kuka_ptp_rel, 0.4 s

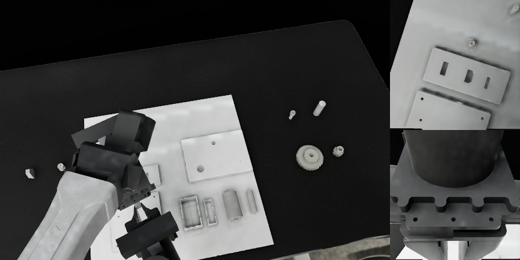R joints 57 107 43 50 41 9, 332 70 84, 95 26 -18, 27 -96 0, 9. L joints -28 111 93 -58 -13 -42, 353 76 100, 32 10 -94, 27 -96 -1, 10. Camera 145 -1 763, 44 -10 -89, -22 -98 0

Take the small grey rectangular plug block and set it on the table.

R: PTP_REL {A1 0.01, A2 0.05, A3 0.05, A4 0.01, A5 -0.17, A6 -0.08}
R: GRIP(52.2)
L: PTP_REL {A1 0.01, A2 0.00, A3 0.00, A4 0.01, A5 -0.02, A6 -0.16}
L: GRIP(0.0)
